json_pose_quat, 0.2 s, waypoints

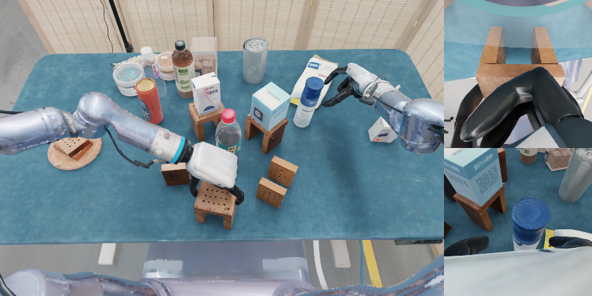R 534 -258 152, 18 74 -65, 97 -24 0, 72, tips -14 85 127, -23 145 140, -27 79 86, -39 82 70, -56 79 65. L 253 27 103, -40 7 -92, -19 -98 1, 86, tips 13 80 130, 27 154 139, 30 80 88, 41 82 68, 57 79 64. Camera -3 -5 712, 54 3 -84, 3 -100 -2
{"right": {"position": [0.534, -0.258, 0.152], "rotation": [0.259, -0.714, -0.560, -0.331], "gripper": 0.072, "thumb": [-0.014, 0.085, 0.127], "index": [-0.023, 0.145, 0.140], "middle": [-0.027, 0.079, 0.086], "ring": [-0.039, 0.082, 0.070], "little": [-0.056, 0.079, 0.065]}, "left": {"position": [0.253, 0.027, 0.103], "rotation": [0.017, -0.974, 0.093, 0.205], "gripper": 0.086, "thumb": [0.013, 0.080, 0.130], "index": [0.027, 0.154, 0.139], "middle": [0.030, 0.080, 0.088], "ring": [0.041, 0.082, 0.068], "little": [0.057, 0.079, 0.064]}}

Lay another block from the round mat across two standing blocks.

{"right": {"rotation": [0.259, -0.713, -0.561, -0.331], "gripper": 0.071}, "left": {"position": [0.258, 0.038, 0.127], "rotation": [0.019, -0.974, 0.093, 0.208], "gripper": 0.101, "thumb": [0.013, 0.077, 0.133], "index": [0.026, 0.159, 0.138]}}
